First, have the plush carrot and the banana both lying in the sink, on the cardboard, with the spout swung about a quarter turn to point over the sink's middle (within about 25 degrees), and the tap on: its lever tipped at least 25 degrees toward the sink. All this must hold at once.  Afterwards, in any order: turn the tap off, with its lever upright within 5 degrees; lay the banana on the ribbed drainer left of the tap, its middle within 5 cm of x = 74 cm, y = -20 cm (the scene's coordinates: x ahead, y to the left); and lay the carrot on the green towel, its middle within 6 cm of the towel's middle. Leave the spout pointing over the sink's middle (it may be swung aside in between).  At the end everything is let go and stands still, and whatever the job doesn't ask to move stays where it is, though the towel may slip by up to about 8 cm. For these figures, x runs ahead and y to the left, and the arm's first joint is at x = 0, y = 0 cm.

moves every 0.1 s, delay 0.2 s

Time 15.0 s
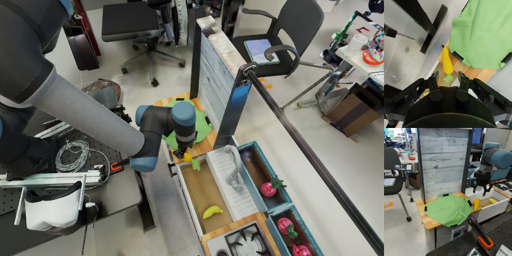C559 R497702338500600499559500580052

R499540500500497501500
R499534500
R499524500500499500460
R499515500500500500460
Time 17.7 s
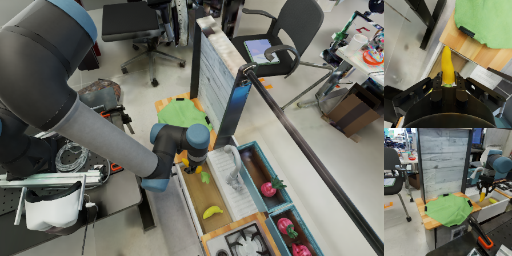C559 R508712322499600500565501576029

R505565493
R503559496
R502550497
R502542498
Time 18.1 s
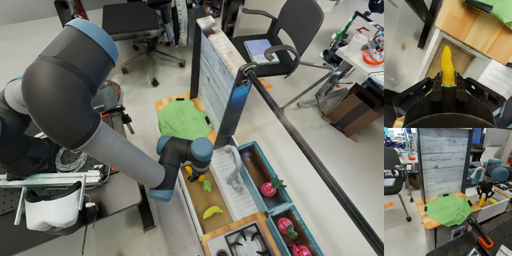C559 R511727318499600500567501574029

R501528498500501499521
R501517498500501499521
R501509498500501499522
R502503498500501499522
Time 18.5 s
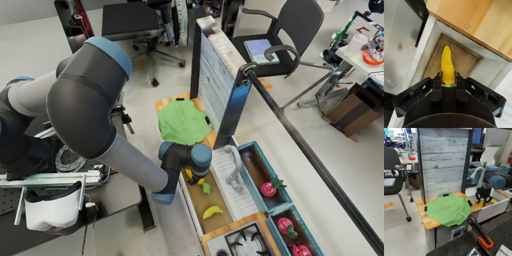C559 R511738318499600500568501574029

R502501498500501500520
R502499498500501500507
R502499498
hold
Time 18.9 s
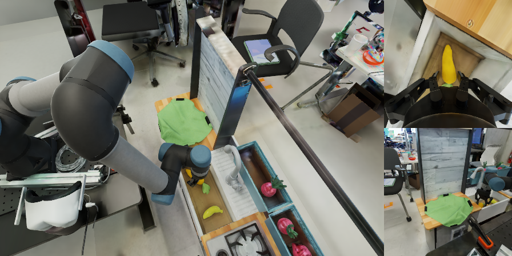C559 R511740318500600499568501573050

hold
hold
hold
R499484501
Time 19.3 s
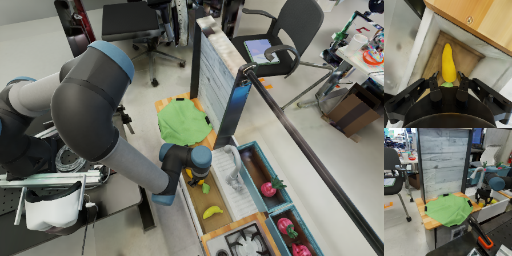C559 R512739317500600499569501573050

R499468501
R501442501500498499500
R502421501500496498500
R505406502499487495492
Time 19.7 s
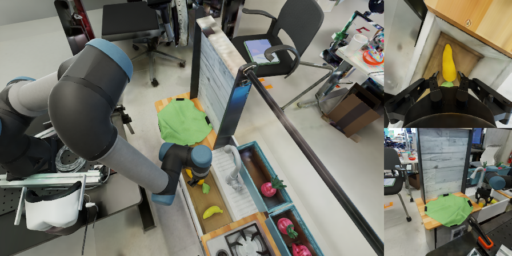C559 R512737317499600500569501573050

R508396504499479492492
R514392506498467488480
R518390508497456484480
R522390510496447481472
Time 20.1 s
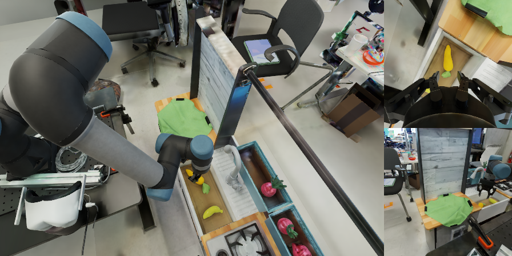C559 R513720317502600499564499577050

R524390512495442478475
R528391513495439477470
R531393513495439476475
R544407517495447479477
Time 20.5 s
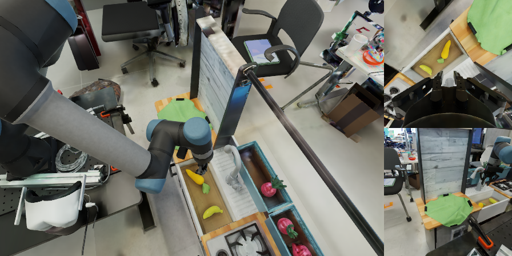C559 R518691319517599501526494596026

R556421520496455482483
R569444523497469488490
R579463526498480492495
R575488525499489495500
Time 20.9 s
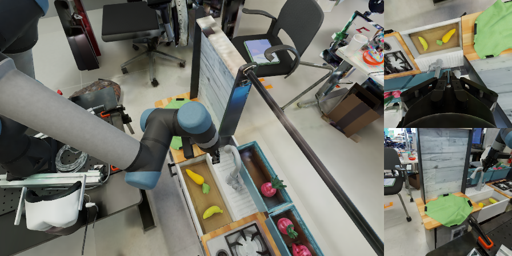C559 R526671322531595508484497599005

R568509523499494498500
R549526518500497499500
R532538513
R507535508
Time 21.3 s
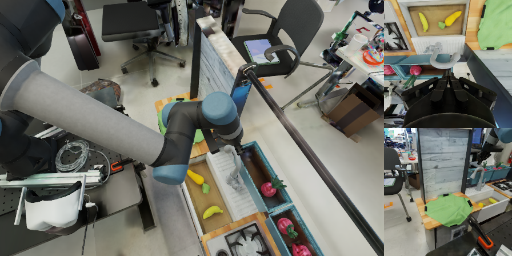C559 R544663327535593512469500595001

R488529504502499501499
R472519499504499501499
R461512495506498502499
R457506487507498503499
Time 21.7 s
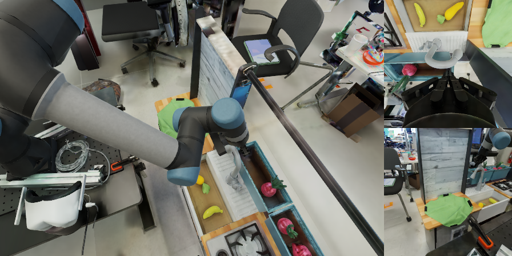C559 R550671329535593513468499595001

R456502481508498504499
R459499473508498505499
R463499467508498505499
R470498464507498505499
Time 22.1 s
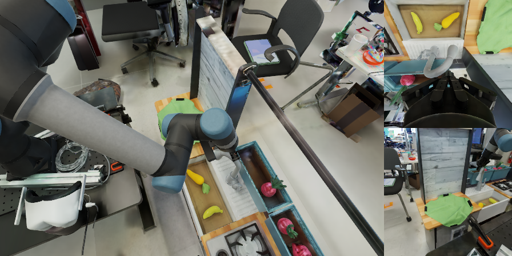C559 R540674327532593519466493594001

R477498463506498505499
R485498472504499504499
R491498481503499502499
R495498489
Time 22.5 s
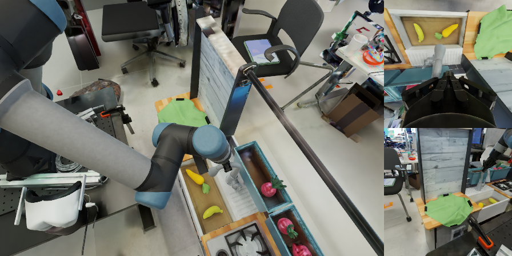C559 R533674319528593525466486593001

R498498495
R499498498
R499498499
R499498500
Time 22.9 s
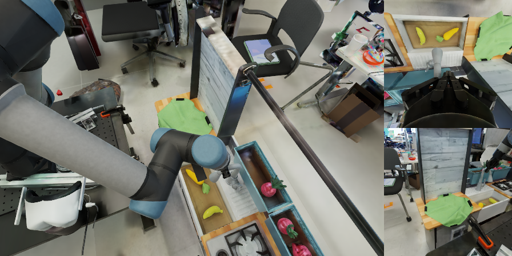C559 R531674315526593527465483592001

hold
hold
hold
R498485501499494499499
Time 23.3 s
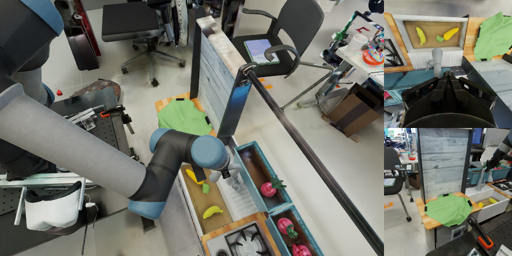C559 R531673315526593527465483592001

R495471501498489498499
R496462494497479494514
R497457487496472490500
R504466471495462483514
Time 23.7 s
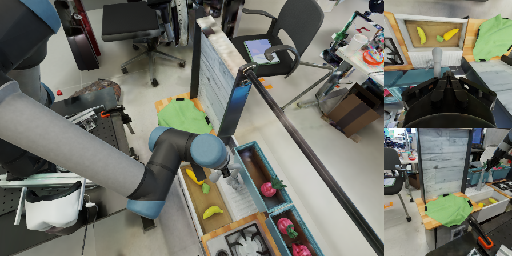C559 R530671315526593527461484591001

R511476457495455476514
R516488446495449471517
R520496440496445468510
R521510441494444465516
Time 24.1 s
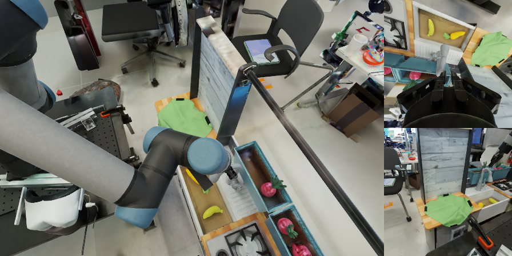C559 R531662310529590532436493576015

R522522445492444463516
R522543456489447460511
R523560466486450458507
R524569482486459461500
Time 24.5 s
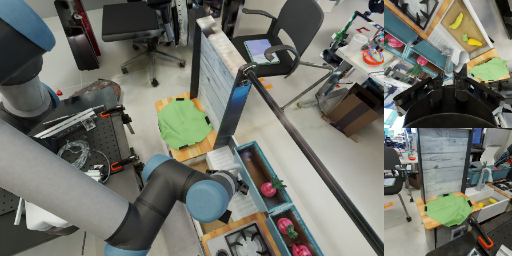C559 R535662297535584542412514544025

R525573494488466466500
R525566506491477476500
R525559514494485484500
R519543513497492491500
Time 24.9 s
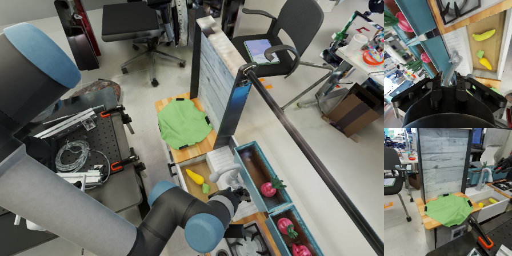C559 R541677290544575549413550502032

R513529512498496495500
R508517508499498498500
R504510506
R503507504
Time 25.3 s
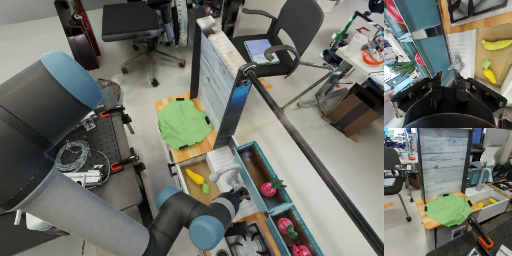C559 R546688293548572551419559492032

R502505503
R501504502
R501503501
hold
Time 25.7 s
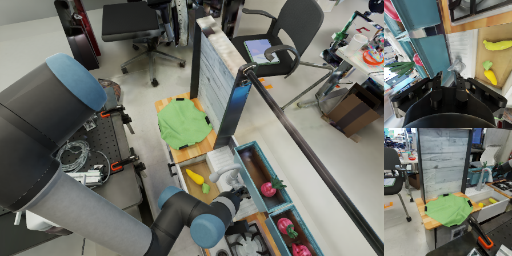C559 R547689293548572551420559492032

hold
hold
hold
hold
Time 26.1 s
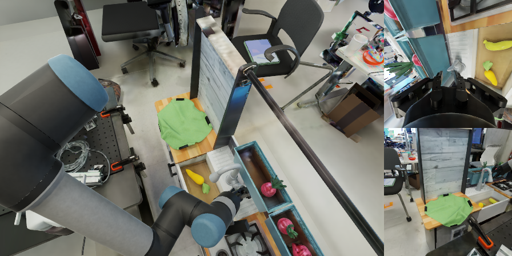C559 R547690294547572551420559492032

R504507504
R509515509
R513520512
R516523515
R511521512
R506518510
R496514505
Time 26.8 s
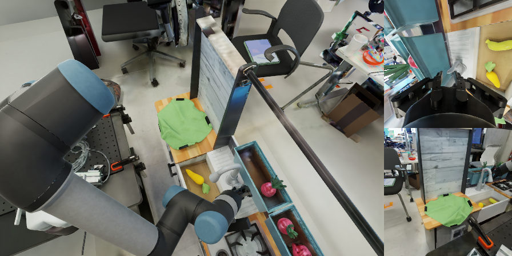C559 R549694296547572551419559492032

R489511501
R483510497
R478509495
R477509493
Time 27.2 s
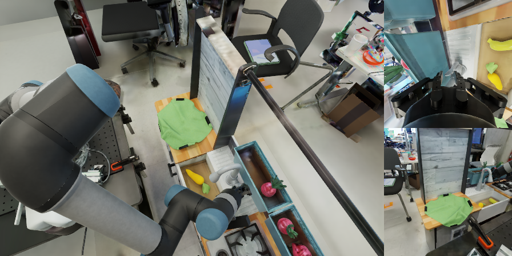C559 R550698298547572551419559492032

R478508492
R483505493
R489502495
R494500496
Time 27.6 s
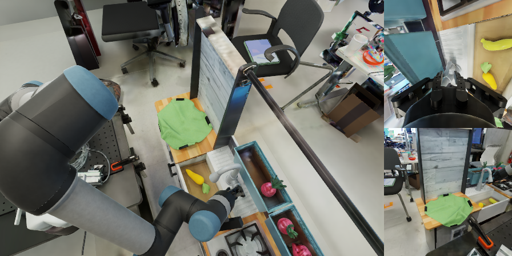C559 R544701297547572551419558492032

R497498497
R499497498
R499497498
R500497498
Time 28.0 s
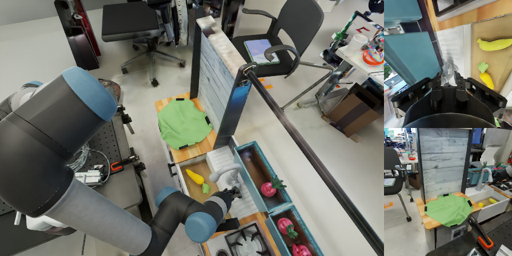C559 R542702296547572551419558492032

R500497498
R500498499
hold
hold
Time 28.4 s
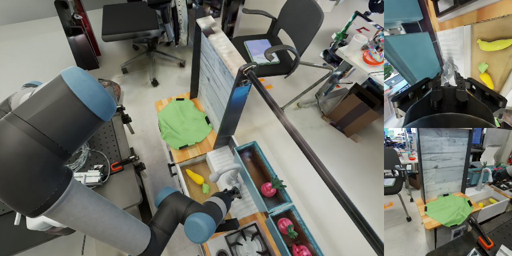C559 R542701296547572551420559492032

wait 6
R507496502
R513492503
R520489505
R524487506
R526491508
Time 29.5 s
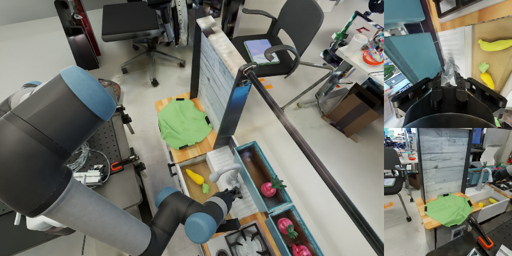C559 R543700296548572551420559492032

R527495509
R520499508
R514501506
R508502505
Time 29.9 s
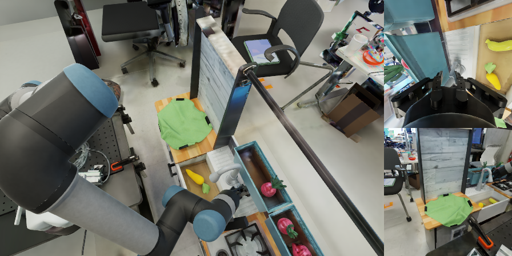C559 R549697297548572551420559492032

R504503503
R501503503
R500504502
R500503502
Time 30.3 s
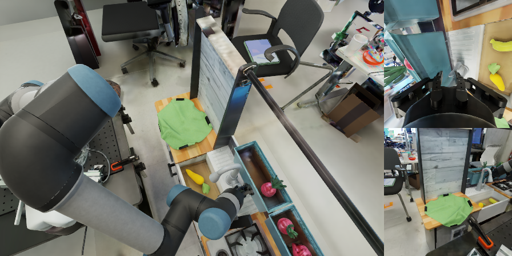C559 R552697298548572551420559492032

R500503502
R500502501
hold
hold
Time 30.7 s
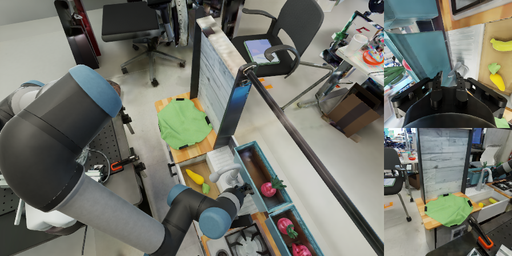C559 R552697298547572551420559492032

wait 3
R493489492
R486480485
R476475477502507505500
R469472470503513511500
R467483468505525521500
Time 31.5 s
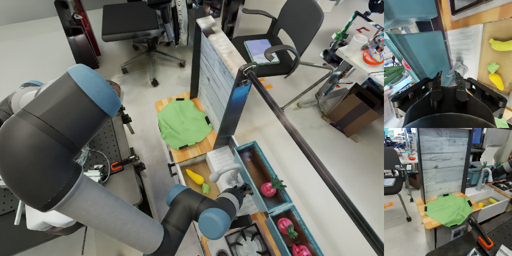C559 R551697298547572551419559492032

R466494468507535529500
R467504470509542535500
R468511471510546539500
R469518473509549540500
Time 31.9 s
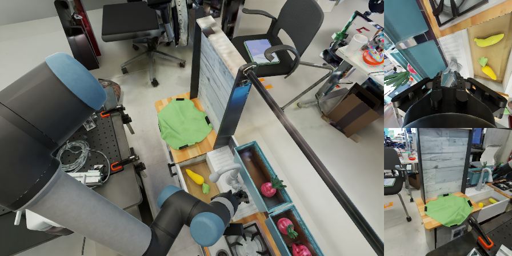C559 R543693291544577546411546508032

R468522474509551540500
R467532477506554538505
R466541480503556535505
R465556487496556528512
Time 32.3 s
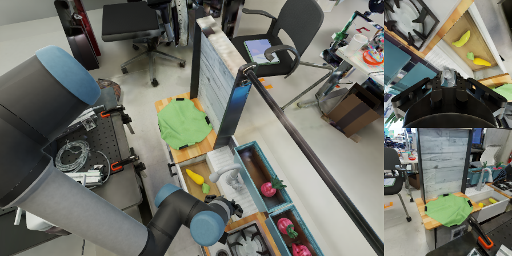C559 R536697285533587537412513546032

R463571493491555522512
R467571498488547516513
R471567501487540512511
R479548501490527508507
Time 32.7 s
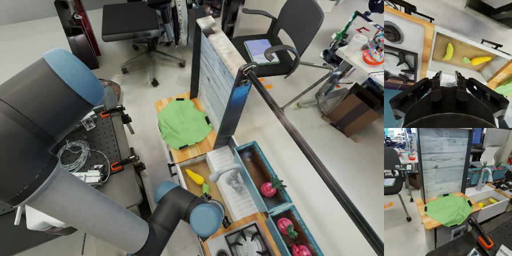C559 R528710281524594523441495581039

R486531502493517505500
R492517501496509502500
R495509501498505501500
R497505501
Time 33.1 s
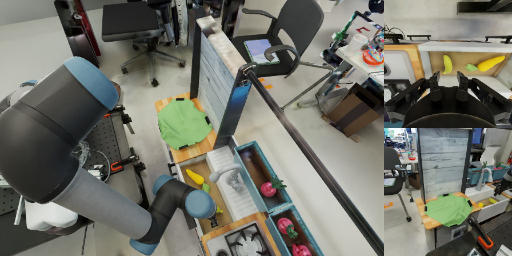C559 R522722281520598509464499593048

R498503501
R499502501
hold
hold
